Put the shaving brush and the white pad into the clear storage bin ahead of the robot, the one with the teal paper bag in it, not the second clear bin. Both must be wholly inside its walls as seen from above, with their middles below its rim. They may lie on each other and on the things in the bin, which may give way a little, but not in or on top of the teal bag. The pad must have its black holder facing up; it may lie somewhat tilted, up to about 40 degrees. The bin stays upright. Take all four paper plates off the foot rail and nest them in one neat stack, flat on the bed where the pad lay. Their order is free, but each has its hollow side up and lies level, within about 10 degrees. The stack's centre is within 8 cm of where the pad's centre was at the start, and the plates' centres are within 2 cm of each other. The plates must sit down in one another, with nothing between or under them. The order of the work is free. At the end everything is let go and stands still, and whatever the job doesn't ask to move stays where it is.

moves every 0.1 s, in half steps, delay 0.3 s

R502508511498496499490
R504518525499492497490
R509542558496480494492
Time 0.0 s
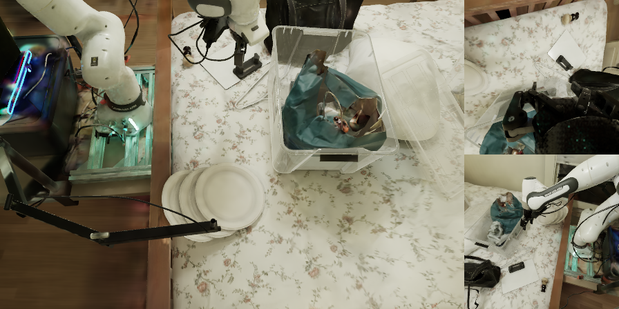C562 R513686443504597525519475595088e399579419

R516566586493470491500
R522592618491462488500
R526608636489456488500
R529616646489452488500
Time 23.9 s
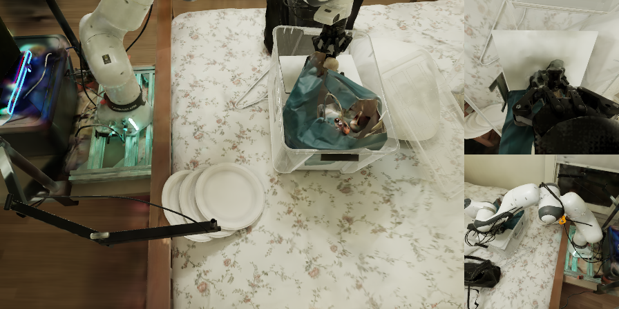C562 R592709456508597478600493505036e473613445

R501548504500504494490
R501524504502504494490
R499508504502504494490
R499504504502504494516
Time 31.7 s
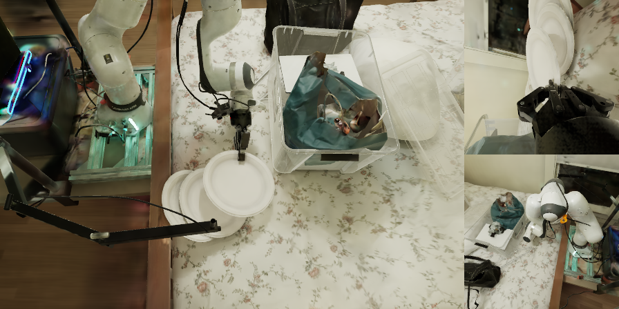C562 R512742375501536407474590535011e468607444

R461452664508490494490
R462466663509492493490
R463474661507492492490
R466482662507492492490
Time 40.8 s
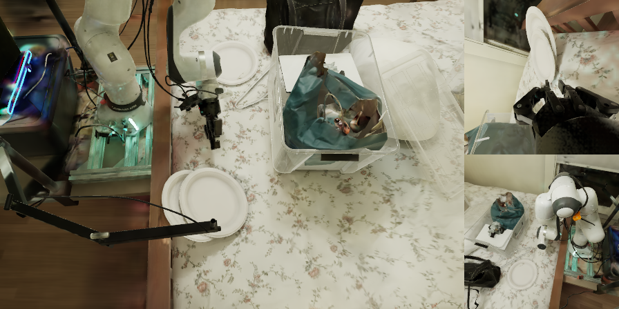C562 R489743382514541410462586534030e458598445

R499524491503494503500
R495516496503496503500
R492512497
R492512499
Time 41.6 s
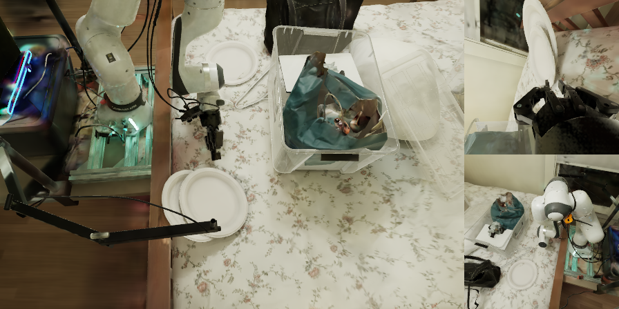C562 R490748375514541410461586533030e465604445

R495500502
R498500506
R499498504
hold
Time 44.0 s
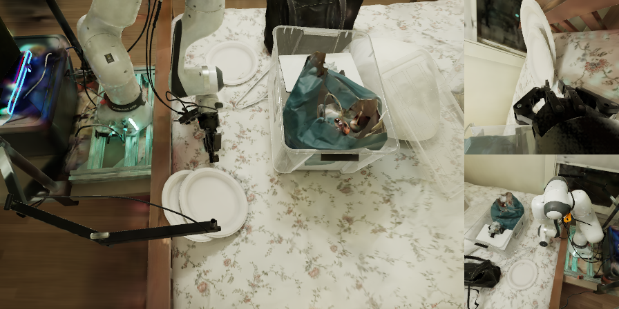C562 R488749372513542410460585534030e467605443

R513548450
R512540472
R512532485
R511528493502498501470
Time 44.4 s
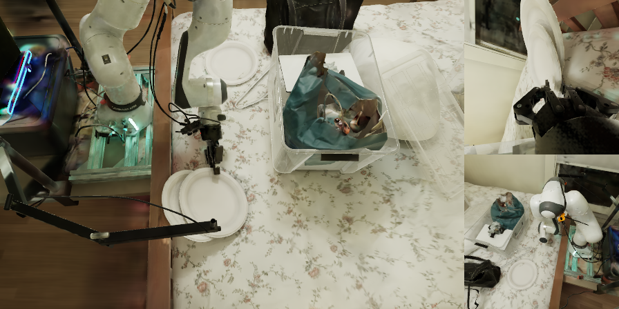C562 R489752361510540409460585534030e472609440

R508524494502498501470
R508522494502498501473
R509522493502498501483
R512508496502498501486
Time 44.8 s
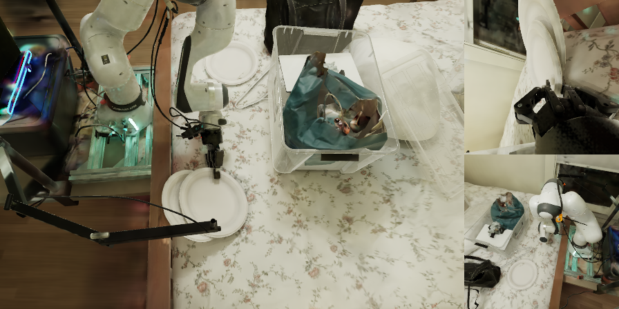C562 R490754359510540409460585533022e474612439

R515494499501498503486
R525458509503498503486
R534426518
R538404554504496499490
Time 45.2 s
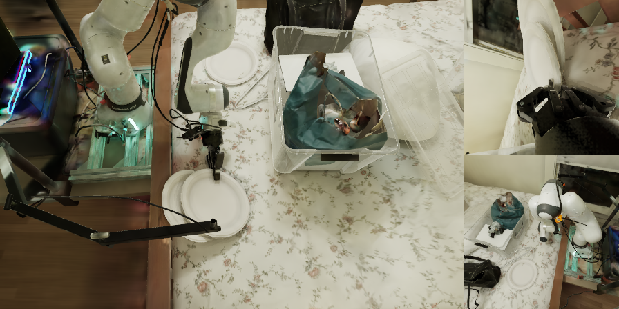C562 R490755358510540409461586533014e474612439

R534392590506496496490
R522394631508496494490
R511396656507496492490
R502408670507494492490
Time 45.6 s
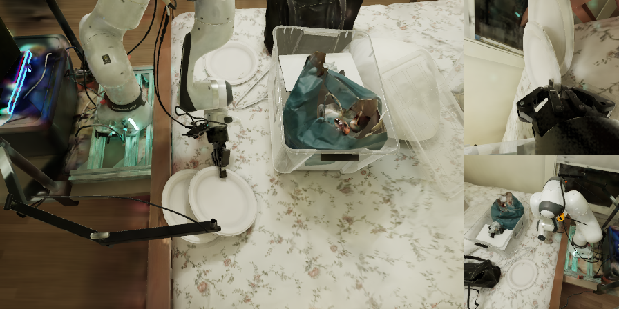C562 R497749360512541410461586534014e470607439

R495416672507494492490
R488432667506494494490
R483444664505496493490
R479460662505496493490
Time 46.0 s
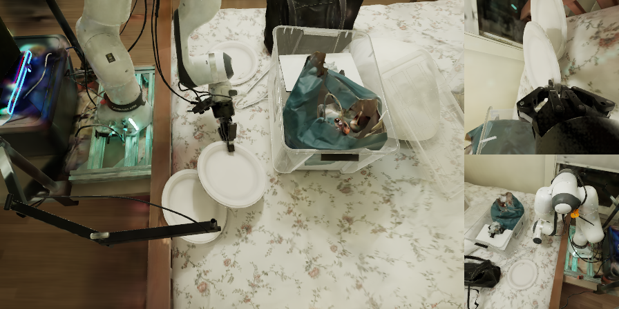C562 R504739383518546413465586538014e457595441

R478470664505496493490
R482478665503496492490
R484480666503496491490
R487484665504498489490
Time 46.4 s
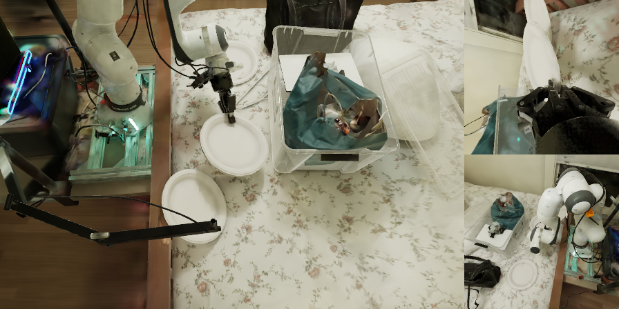C562 R504734410525550417467585541014e447591444

R487490665504498489490
R487494665502500488490
R487498665501500490490
R487500665501500490490
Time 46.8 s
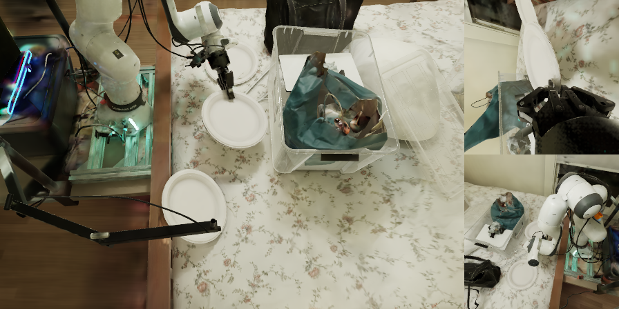C562 R504733436532554422470584545014e443591451

R488502667501500490490
R488502667501500490490
R485502669501500490490
R483506668500502489490
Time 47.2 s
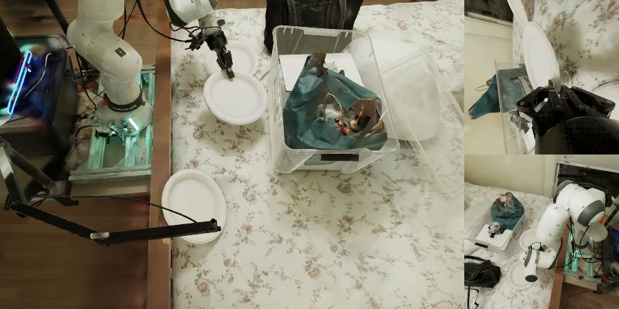C562 R504733463538556426473583549014e441595459

R483508668499502491490
R481516667498504493490
R479524669498504495490
R476532659496506499490
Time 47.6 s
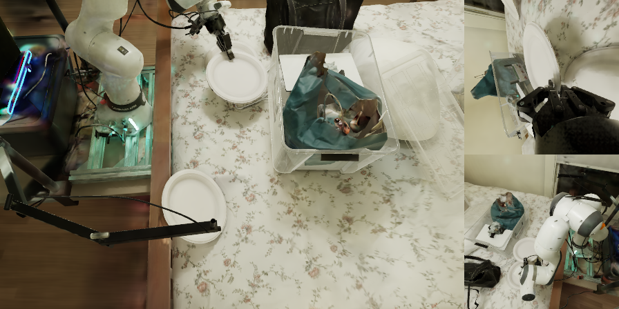C562 R504734489545557431476582552014e441602469

R473536649494508500490
R473534624493508502490
R474530605492508506490
R475520576491506507490
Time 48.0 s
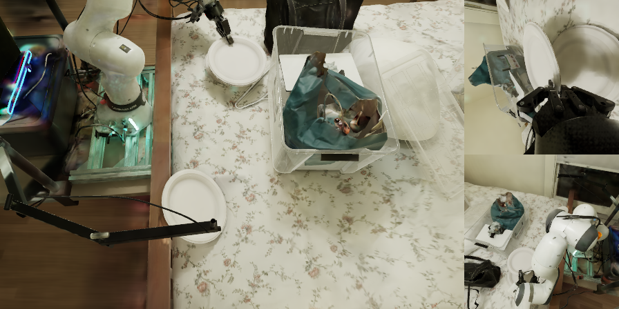C562 R504738514549557434479581554014e441613480

R477510553491506507490
R477500530493506508490
R476492515493506508490
R475486506493506508490
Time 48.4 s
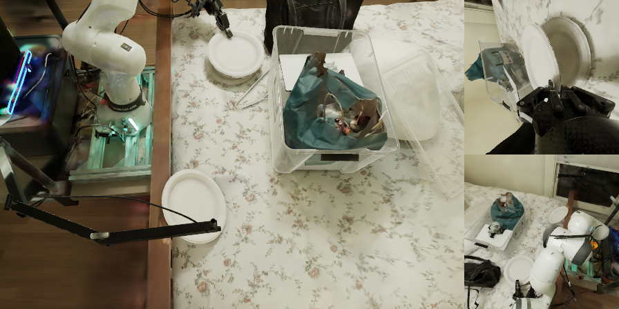C562 R503744529550556433481582554014e441626489

R474482501493506508490
R472482501492504510490
R473484499492504510490
R476486502494504506490
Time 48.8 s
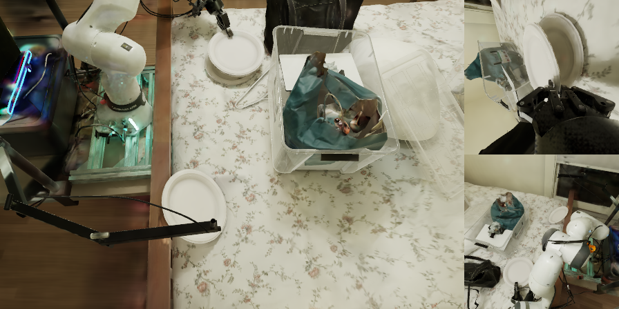C562 R504745532549555433482582554014e441630491

R483490500
R491496501
hold
R503502497
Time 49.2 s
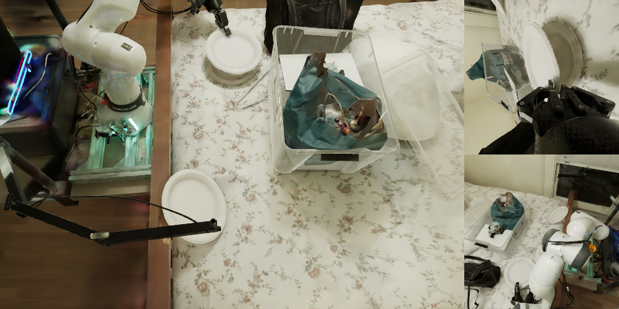C562 R501743532546555431480583553014e440630491

R503502497
R503502497
R504500499
R504500499
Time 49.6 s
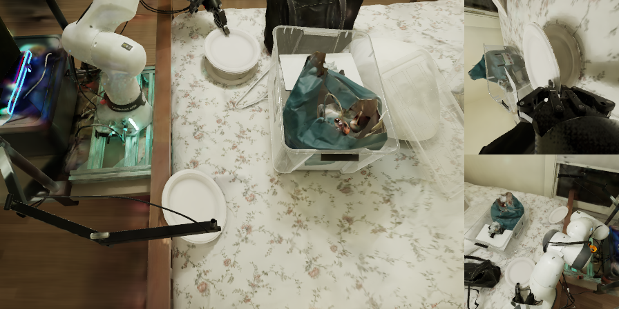C562 R500743532546555430480583552014e440631491

R504500499
hold
hold
hold
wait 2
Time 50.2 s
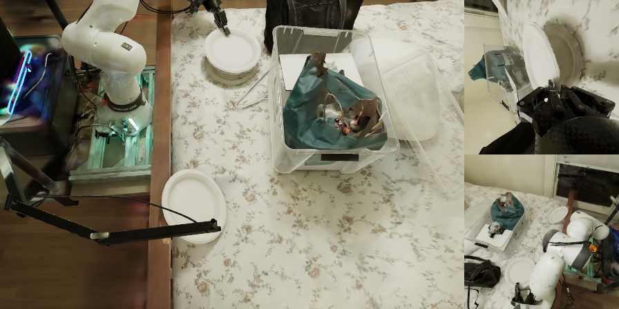C562 R500743532546555430480583552014e440631491

R498514499504502499490
R497528497506504500490
R495552496509508499490
R495570496513510498490
R496568499511508498490
R499558502507506498490
R501538504505504498490
R499522508505502498490
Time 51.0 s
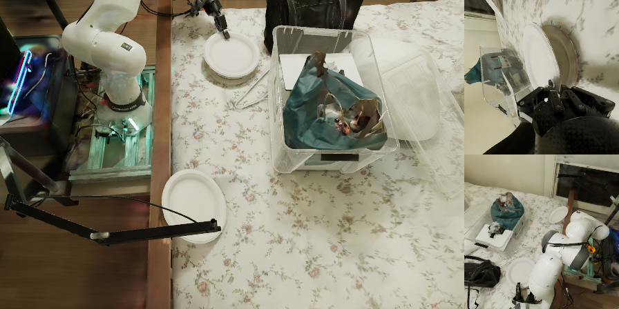C562 R499749531544556430482582554014e441633492

R499510508507502498514
R499504508507500498509
R500502506504500499509
R498502506
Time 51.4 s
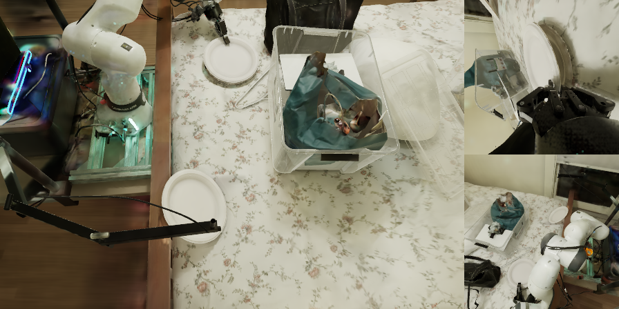C562 R500754530543557430483582555014e442637493

R491500514508500501500
R485496524511500504500
R473490541514500507500
R462484554519500511500
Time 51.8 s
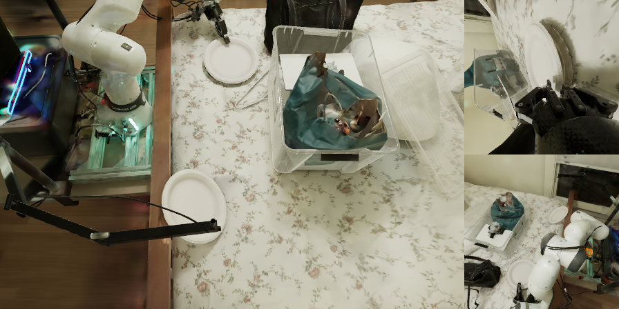C562 R500755531543558430483581556022e442637493

R461464552516502514507
R464444542509502516507
R476412519500504519505
R485388499491504520500
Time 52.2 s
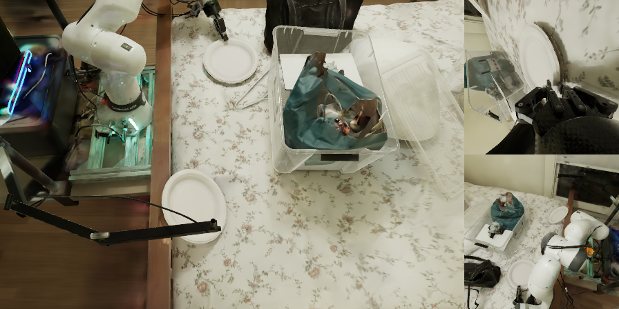C562 R497755537541564435481576562023e441635492

R484388461484506522500
R482400430481506523500
R474434387479506524500
R466460348479506524500
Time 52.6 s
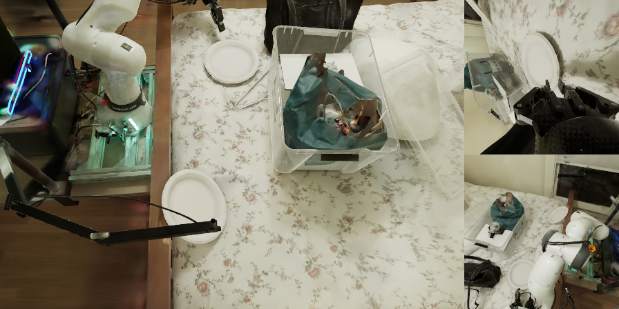C562 R494744542535568435478573564030e441631491

R459478320479506524500
R454480304479506522500
R451480302481504523500
R451480302483502524500
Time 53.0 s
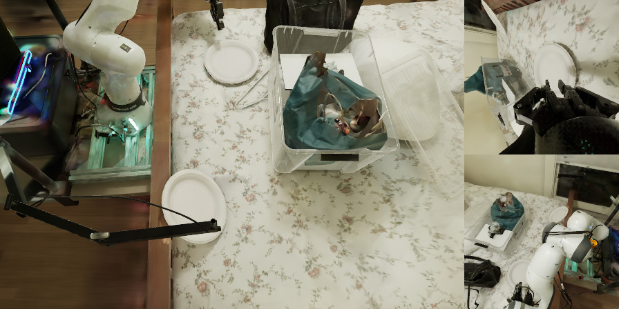C562 R492735529525565428474576559030e442622486

R450478304486502523500
R449480306486502523500
R451480307486504523500
R451480307486504523500
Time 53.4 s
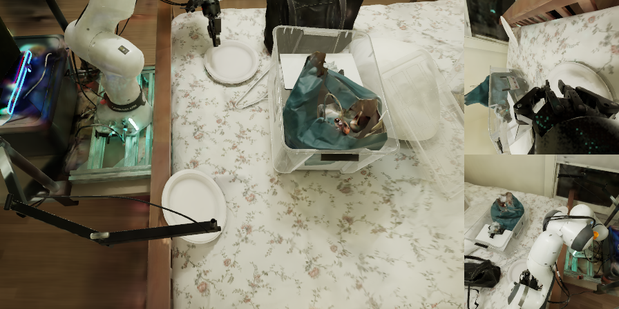C562 R488735503514558420469580552030e445612478

R455482308486504523500
R459484310488504523500
R464488312488504521500
R470492314488504521500
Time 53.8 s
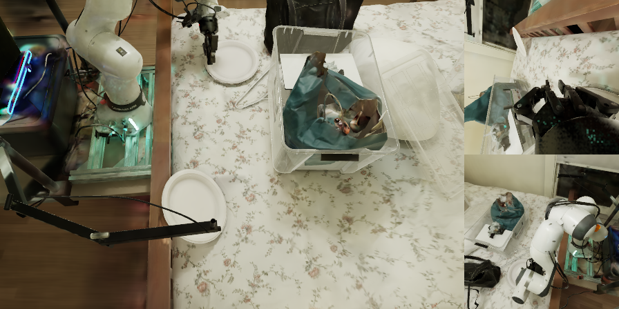C562 R482734476506551414463581546030e445604469

R481496313486502521500
R489500314486500521500
R495506316486500521500
R499510317486500521500
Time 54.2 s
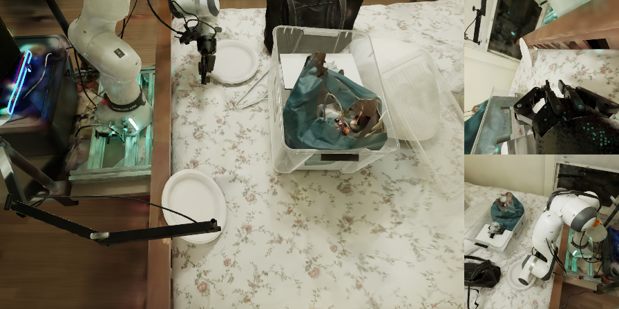C562 R478734449495544410457580542030e447600462

R502512318486500521500
R502518320486500523500
R501522322485500524500
R501526322485502524500
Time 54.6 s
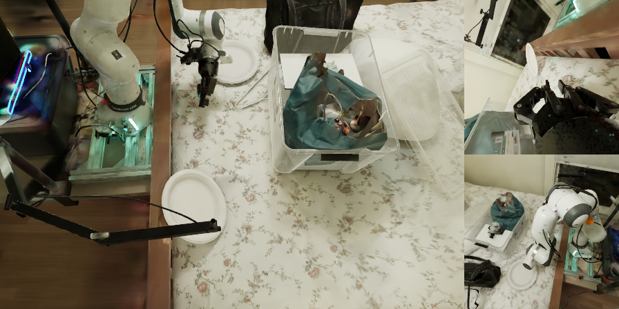C562 R477735422488536407452579537030e452599457

R500530332486500523500
R499532345486500521500
R494536373490498516500
R494538396493496513500
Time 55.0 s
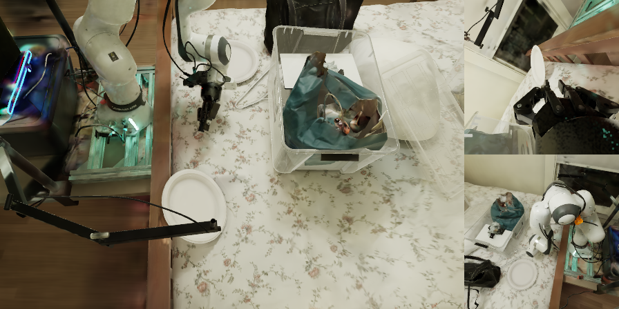C562 R478737396481527406446578533030e460603452

R497532429497494509500
R500528451498492506500
R503518473499492504500
R503512484499492502500
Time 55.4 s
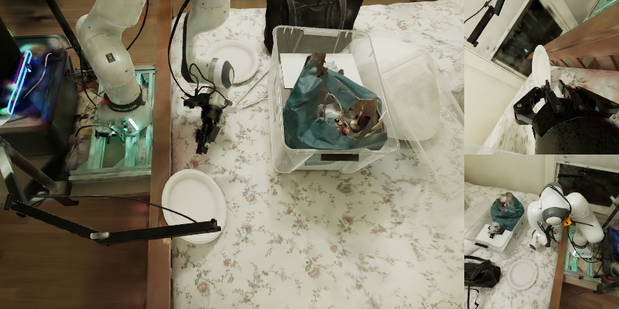C562 R476741377477521405442576531030e468609449

R505508491499494502500
R505506491501494503500
R505506491
R503504491
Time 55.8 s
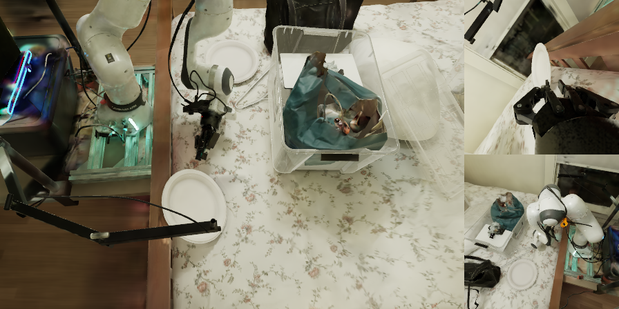C562 R476744373477520405441575530030e471612449

R501504492
R498504493
R495502496
R496500499
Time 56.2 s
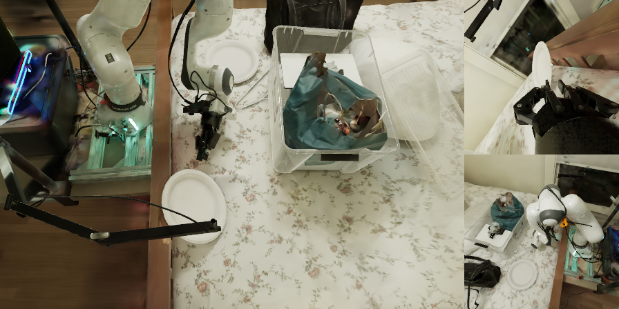C562 R477744372479520404440574529030e471613449

R497500501
R497498503
R497498503
R499498504
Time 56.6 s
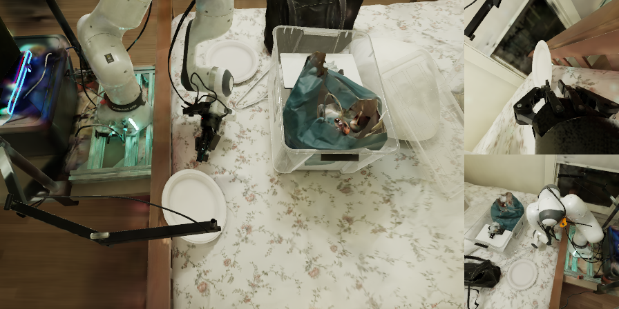C562 R477744371479520404439574529030e472613449

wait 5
R498500489499500496500
R494502475
R488508449502500494500
R483514428502502494500
R479518414
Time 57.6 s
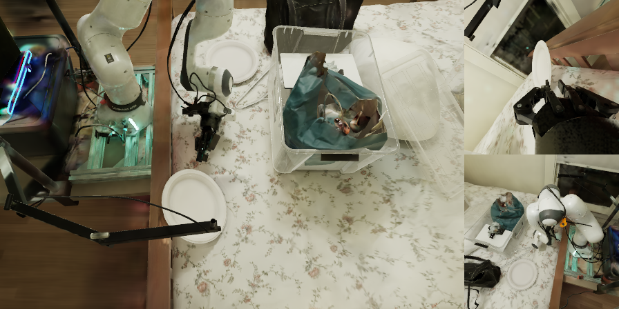C562 R477745371480520404440574529030e472613448

R478522412
R485520429
R490518445
R497514467
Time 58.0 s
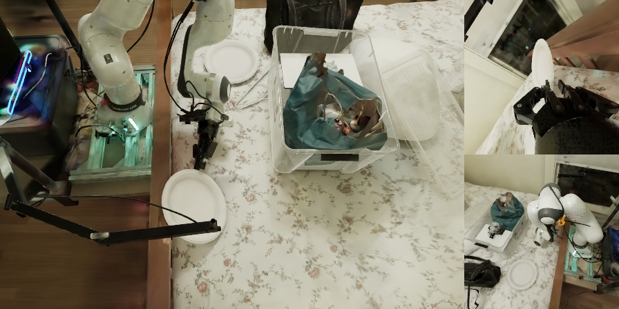C562 R475746363480522404442576530030e473613445

R502510482
R506508489498498499470
R506508489498498499470
R506506489498498499474
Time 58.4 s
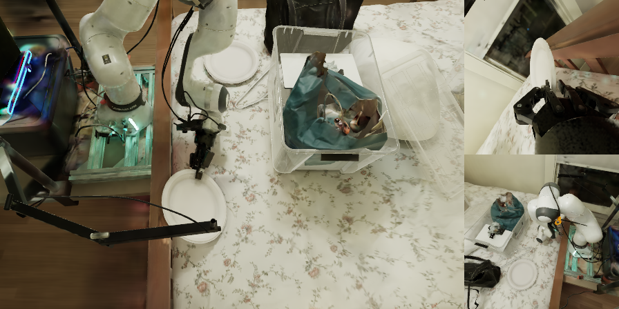C562 R472747355479523405442576531030e476615442

R506506489497498501484
R512492491499498502489
R518482496499498502489
R534450506501498503489
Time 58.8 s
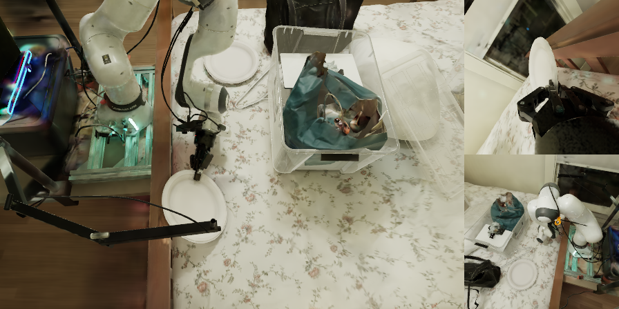C562 R472748355480523405443576530011e476616442

R548422515
R557412554505496498490
R559408593507496492490
R548420636511494487490
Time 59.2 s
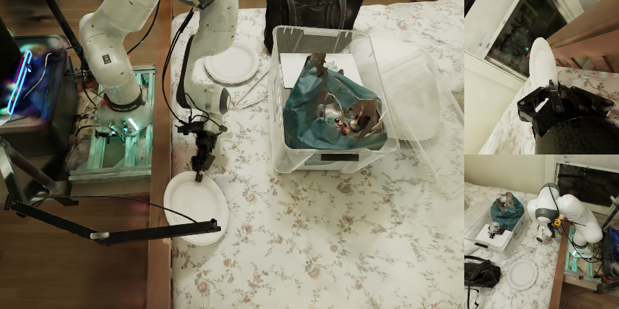C562 R475746353480522404443577529011e475615442

R538430664514492486490
R524440678514490486490
R517446680514492486490
R508456677514492486490
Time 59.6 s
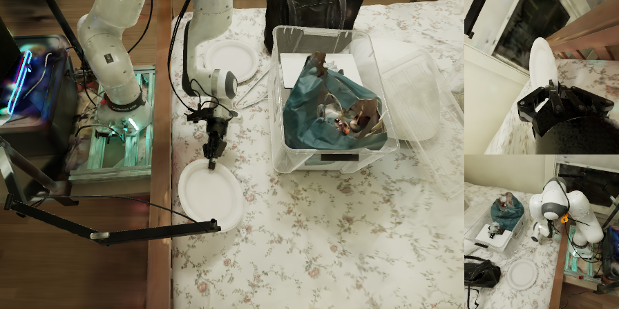C562 R487738365486527405446579530011e467605443

R501462672514492484490
R497470673513492481490
R495474672513494481490
R494478674511494481490
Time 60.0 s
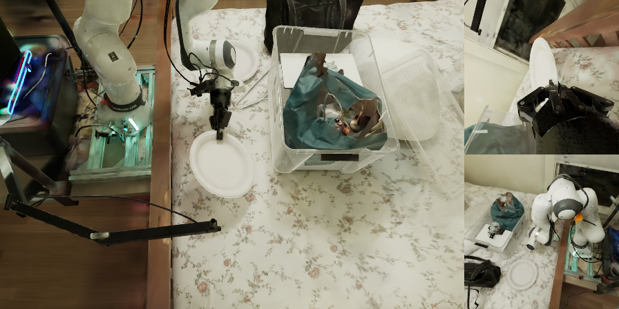C562 R493734392496536407451581533011e456598448

R494480674511494481490
R494480674511494481490
R494482674511494481490
R495484672509494482490
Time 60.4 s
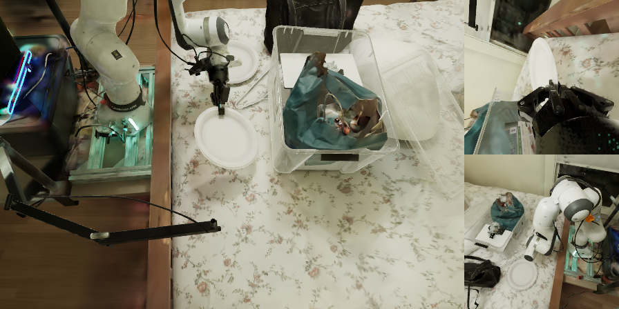C562 R494734419507544410457583537011e449595452

R495486672509494482490
R495492672509496482490
R494496674509496482490
R494498674509496482490
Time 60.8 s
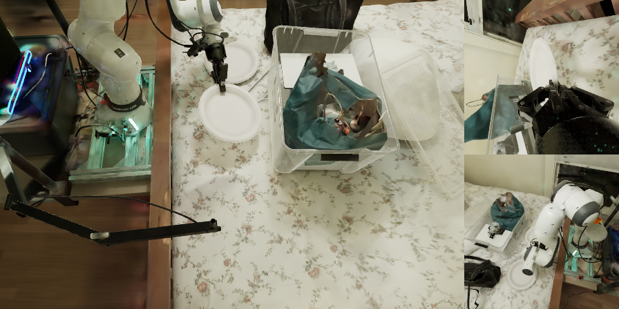C562 R495734446518550415464583542011e444596458

R494498674507496481490
R492500673506496483490
R490502674505498485490
R488510674504500489490
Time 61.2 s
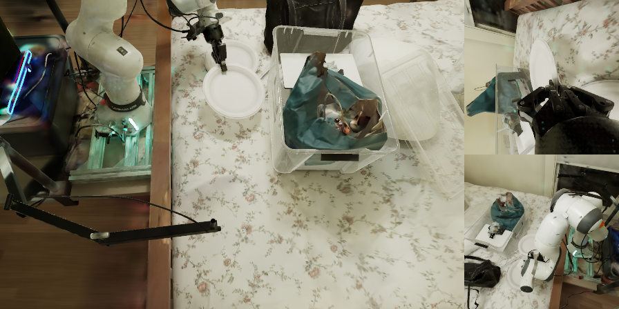C562 R497734472529554421470583547011e442599466

R485514675501502490490
R482522665499504496490
R479528656496506499490
R477528632496508501490
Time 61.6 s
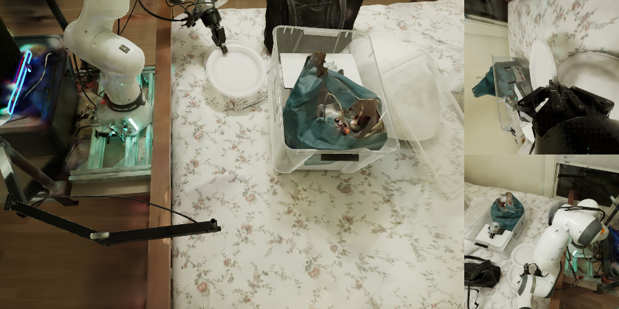C562 R497735499539556427475583550011e440607475

R477524613494508504490
R480514582494508506490
R481506561493506508490
R481496536495506509490
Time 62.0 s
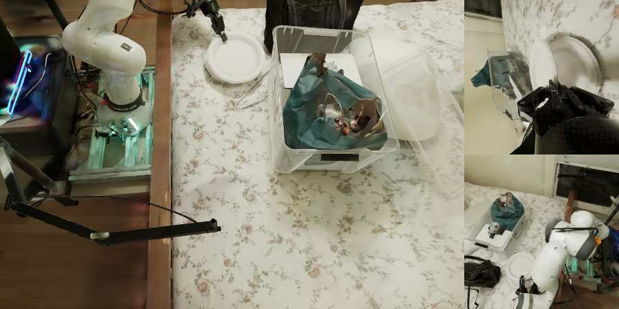C562 R497740520542555428479583552011e439620486

R480488521495506509490
R480484510495506509490
R476480507495504509490
R475480504494504511490
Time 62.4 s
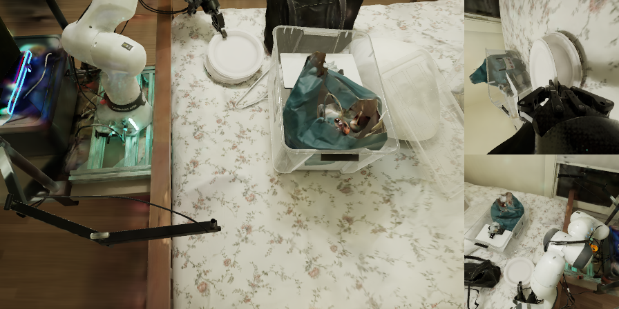C562 R497744529542555428480583551011e439629491

R475480504494504511490
R480484503497502508490
R488490504
R494494500
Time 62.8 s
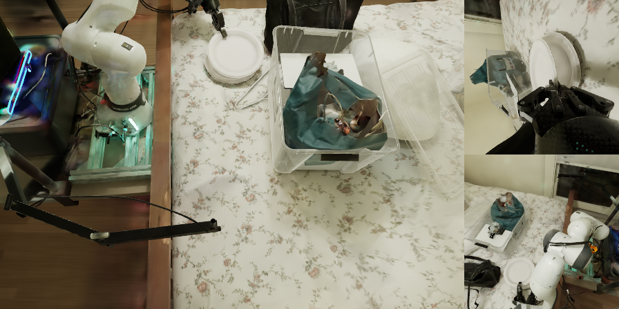C562 R496743529541554427479584551011e439630491

R497496497
R499496496
R501498498
hold
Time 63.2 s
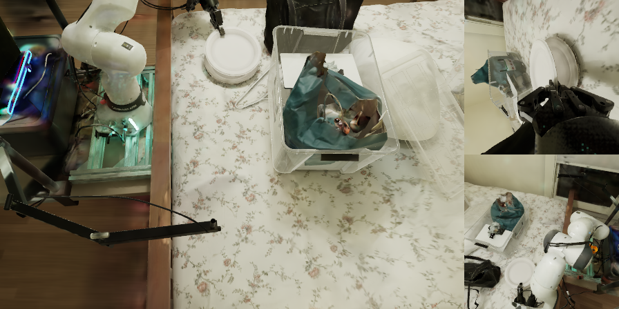C562 R494742530539555426477584550011e439630492

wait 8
R499500496
hold
hold
hold
hold
hold
